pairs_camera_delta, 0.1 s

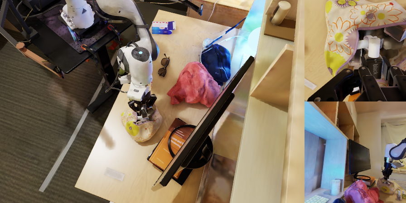R -44 49 1121, 0 66 75, 92 -30 27, 28. Camera 1138, -1 -45 -89

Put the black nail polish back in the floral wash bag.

position x=+7 y=+19 z=+7 rotation rx=-1.5 ry=+0.5 rz=-0.4 grip=-18
